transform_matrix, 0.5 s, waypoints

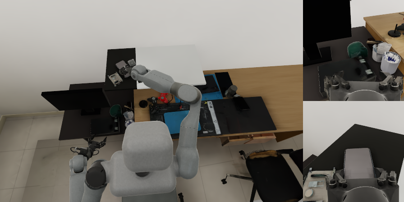R 746 113 363, 67 41 -62, 53 -85 0, 77. L 293 325 129, 78 -24 -58, -29 -96 0, 89. Camera -88 -42 1328, 48 -3 -88, -7 -100 -1
right matrix: 0.529 0.527 0.665 0.746 0.326 -0.850 0.414 0.113 0.783 -0.003 -0.621 0.363; gripper: 0.077
left matrix: 0.559 -0.291 0.777 0.293 -0.169 -0.957 -0.237 0.325 0.812 0.001 -0.584 0.129; gripper: 0.089

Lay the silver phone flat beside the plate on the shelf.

right matrix: 0.530 0.528 0.664 0.746 0.327 -0.849 0.414 0.114 0.783 -0.003 -0.622 0.351; gripper: 0.063
